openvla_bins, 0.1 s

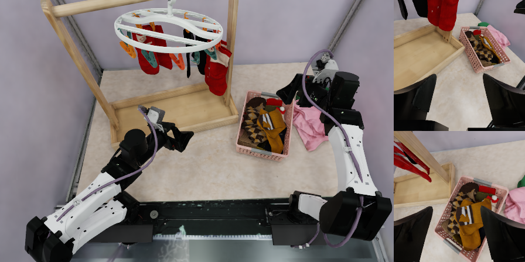R 324 -135 830, -34 -56 76, 92 -2 39, 87. L -56 -8 828, 64 -61 47, 75 33 -57, 87. Camera 955, -4 -48 -88

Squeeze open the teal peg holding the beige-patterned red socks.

119 125 122 137 125 124 227 120 126 127 134 123 123 255
